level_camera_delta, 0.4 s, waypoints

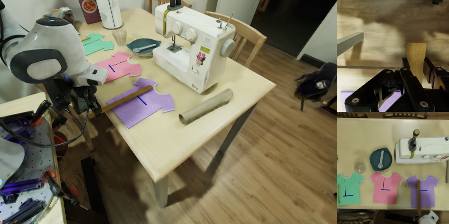R -284 518 410, -2 100 -3, -64 1 77, 25. Camera 552, 1 78 62, 100 -1 0

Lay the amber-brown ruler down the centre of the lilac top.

R522501472502499498475
